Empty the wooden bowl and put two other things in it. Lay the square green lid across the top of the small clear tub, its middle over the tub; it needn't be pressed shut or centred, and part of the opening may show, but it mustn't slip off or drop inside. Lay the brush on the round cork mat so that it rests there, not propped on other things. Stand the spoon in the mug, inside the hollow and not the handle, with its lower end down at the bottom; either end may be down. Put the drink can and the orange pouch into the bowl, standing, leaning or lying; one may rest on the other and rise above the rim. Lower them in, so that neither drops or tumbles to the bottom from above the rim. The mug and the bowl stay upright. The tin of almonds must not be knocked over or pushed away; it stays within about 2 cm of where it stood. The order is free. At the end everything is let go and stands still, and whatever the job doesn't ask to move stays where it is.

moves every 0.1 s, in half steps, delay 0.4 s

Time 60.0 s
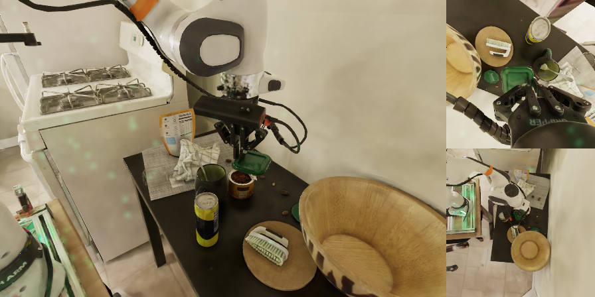C532 R512581366504600505411501546013e419460309

R441470523497504493490
R440470524497504493490
R429470529496504495490
R445470520496504495490
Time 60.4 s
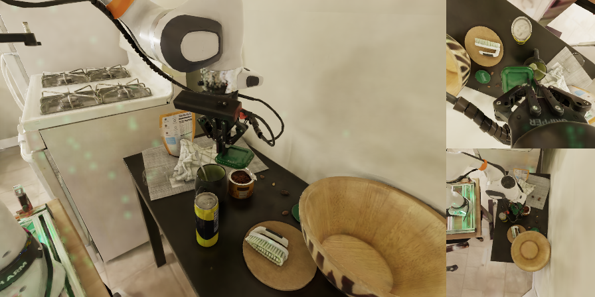C532 R501580372503600505411500545013e414459306

R442470521496502495490
R439470521496502495490
R429470526495504497490
R443470519496504495490
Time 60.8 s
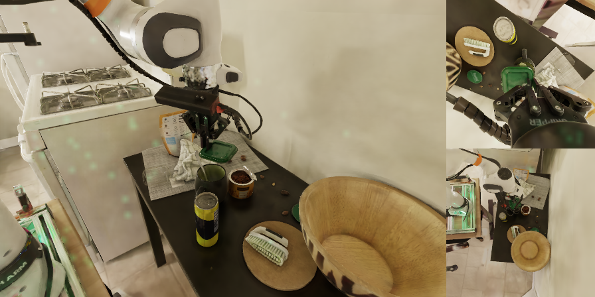C532 R490580377503600505411500545013e410458304

R441472523496504495490
R438474523498504496490
R429476529497504498490
R444476522498504496490
